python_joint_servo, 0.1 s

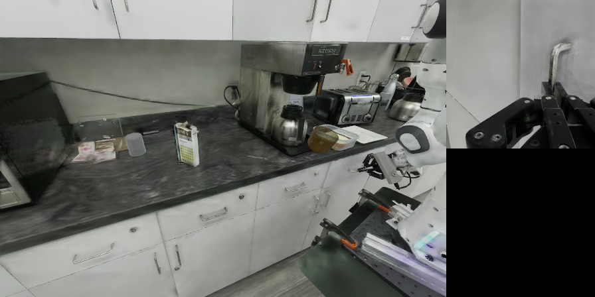R joints -48 35 -11 -140 124 135 -79, 361 299 76, 12 67 -73, 13 72 68, 8. Camera -636 45 619, 47 74 -48, 84 -54 -1
arm.servo_j([-0.839, 0.616, -0.195, -2.435, 2.168, 2.364, -1.371])
arm.gripper.move(0.008)

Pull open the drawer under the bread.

arm.servo_j([-0.915, 0.611, -0.264, -2.515, 2.079, 2.276, -1.441])
arm.gripper.move(0.000)
